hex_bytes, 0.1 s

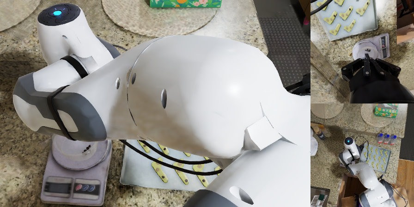R -150 697 444, -1 100 2, -36 2 -93, 0. Camera 812, 2 80 60, 100 -2 0

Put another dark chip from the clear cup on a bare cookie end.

7BA81F8047FE8037D0FFC
